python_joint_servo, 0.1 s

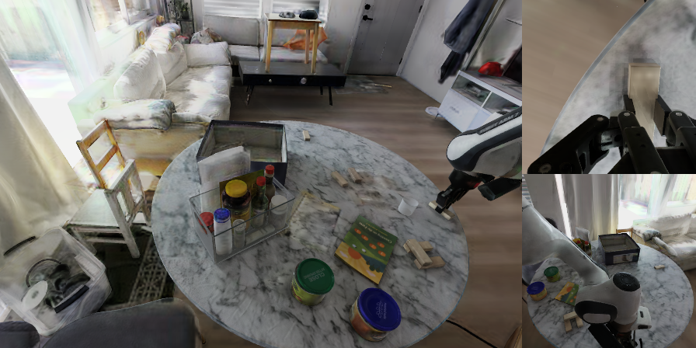R joints -33 34 -11 -113 14 148 -41, 439 -425 19, 0 -1 -100, 22 98 -1, 24. Camera 380 449 609, 58 -51 -63, -62 -78 6
arm.servo_j([-0.569, 0.600, -0.191, -1.976, 0.241, 2.582, -0.717])
arm.gripper.move(0.024)

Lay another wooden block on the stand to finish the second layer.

arm.servo_j([-0.552, 0.514, -0.214, -1.999, 0.212, 2.513, -0.698])
arm.gripper.move(0.000)
